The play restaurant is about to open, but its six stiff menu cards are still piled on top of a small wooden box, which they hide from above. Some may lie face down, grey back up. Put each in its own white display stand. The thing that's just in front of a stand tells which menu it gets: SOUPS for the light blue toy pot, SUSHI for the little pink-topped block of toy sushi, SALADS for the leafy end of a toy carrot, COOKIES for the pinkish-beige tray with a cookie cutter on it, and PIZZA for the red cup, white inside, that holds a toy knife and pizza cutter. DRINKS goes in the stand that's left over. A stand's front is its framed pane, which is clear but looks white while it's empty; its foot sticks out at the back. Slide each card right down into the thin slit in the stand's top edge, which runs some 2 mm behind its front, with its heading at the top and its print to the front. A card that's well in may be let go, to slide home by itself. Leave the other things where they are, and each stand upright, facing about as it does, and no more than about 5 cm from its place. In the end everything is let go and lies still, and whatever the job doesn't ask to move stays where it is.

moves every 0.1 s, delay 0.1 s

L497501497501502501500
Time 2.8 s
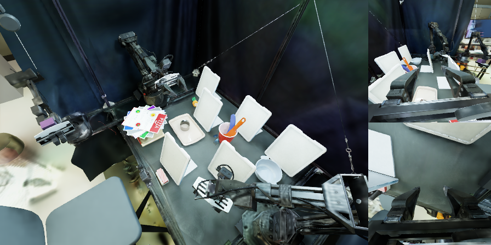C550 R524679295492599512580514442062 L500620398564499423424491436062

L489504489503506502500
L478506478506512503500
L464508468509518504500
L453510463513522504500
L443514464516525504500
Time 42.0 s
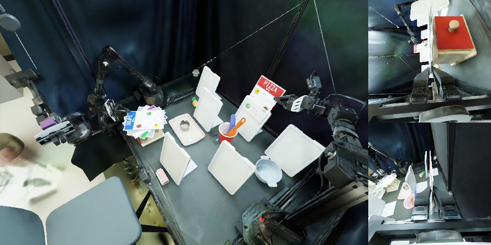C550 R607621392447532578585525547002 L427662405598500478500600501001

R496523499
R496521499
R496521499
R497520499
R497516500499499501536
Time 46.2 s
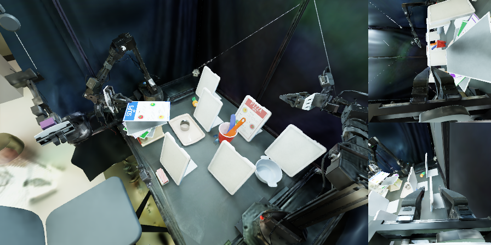C550 R612614388446532578584526547035 L439634395597504476495600495001

L533492473495504503499
L531493474496504503499
L531494474498505503499
L532495473498506503499
L533495473498506504499
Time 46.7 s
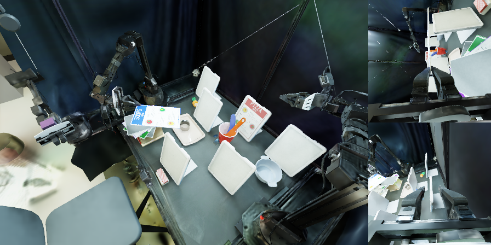C550 R612614388446532578584526547035 L453630384595507471489599490001

L534495473499507503499
L534494473500508502499
L533495473500508502499
L533494473501510501499
L534493474502511500499
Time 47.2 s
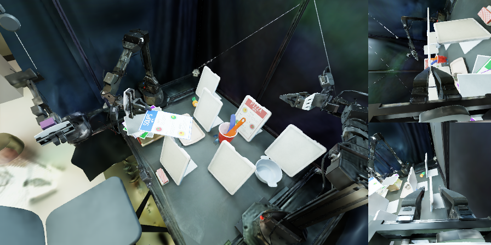C550 R612614388446532578584526547035 L469627372590511459483598491001

L531494477502510500499
L531494477503510499499
L532493477504512497499
L526493482503510497499
L528493483505511496499
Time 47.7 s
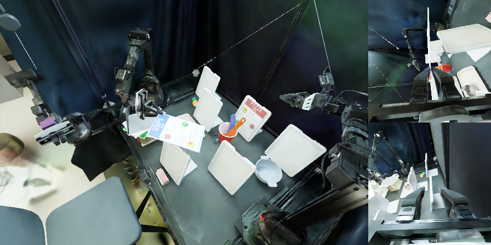C550 R612614388446532578584526547035 L483623364583511446485599497001

L530492482507513495499
L523495487505509497499
L523494490506509495499
L522493488508512493499
L520495492507509495499
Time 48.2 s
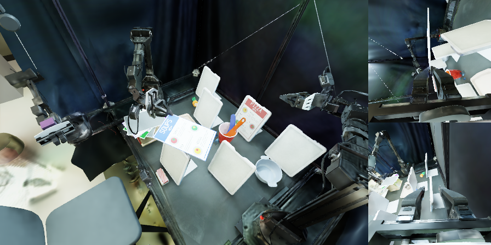C550 R612614388446532578584526547035 L492619359575510435492599506001

L520496495507507495499
L516497495508508494499
L517497496508508494499
L514499498506505496499
L511500498506504497499
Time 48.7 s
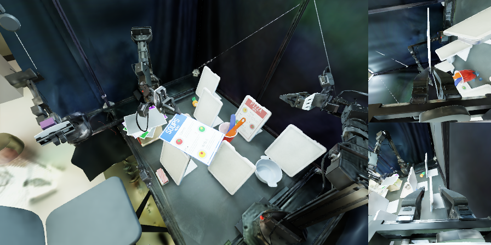C550 R612614388446532578584526547035 L500616358568510428503599516001

L509501498506504498499
L510500499505504498499
L510499500505503497499
L510499499505503497499
L510500499505503498499
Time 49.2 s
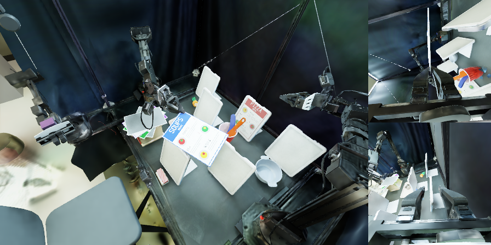C550 R612614388446532578584526547035 L503615358564512424510597524001

L508499498503503499499
L505499498
L503500497
L502500497
L503501497
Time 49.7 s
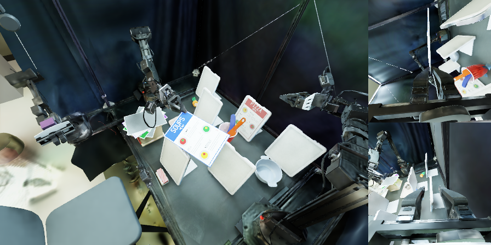C550 R612614388446532578584526547035 L504615359562513423514595527001

L503501497
L502501497
L502500497
L502500499
hold
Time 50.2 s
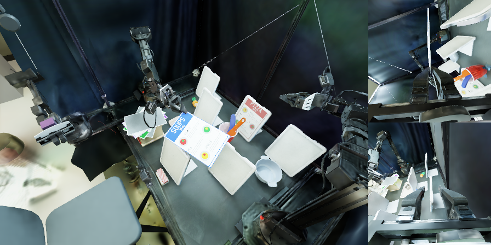C550 R612614388446532578584526547035 L505615358562514423513595527001

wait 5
R495499501499499501500
R480498504497494505500
R459496508493487509500
R435496511489479513500
R415496508485472516500
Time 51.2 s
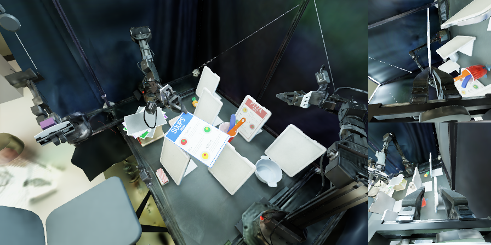C550 R601613390435531569575538554035 L505615358562514423512595527001

R402497501481468517500
R395496491477464515500
R393497481473462512500
R396498470471460508500
R403501461470460503500
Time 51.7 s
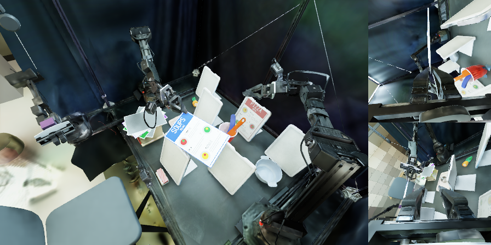C550 R561611386406529521535571561035 L505615358562514423512595527001

R413502454471461499500
R426503452473464495500
R440503453477468492500
R454503459482473491500
R468503467488479493500
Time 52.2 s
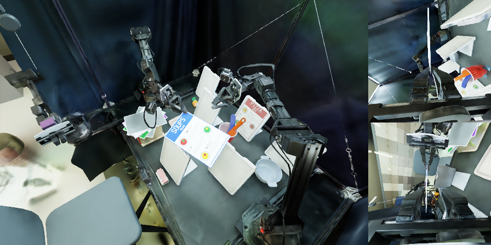C550 R527612366414528458512593535035 L505615358562514423512595527001

R481502479493486495500
R491501490497493498500
R497500497
hold
R498499499
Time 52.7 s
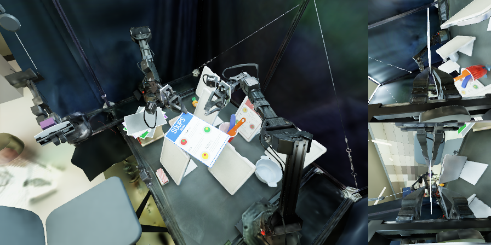C550 R521613359423527442513595528035 L505615358562514423512595527001

R498500499
R498500499
R498500499
R498500499
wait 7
R493501496
R477506485
R465512474
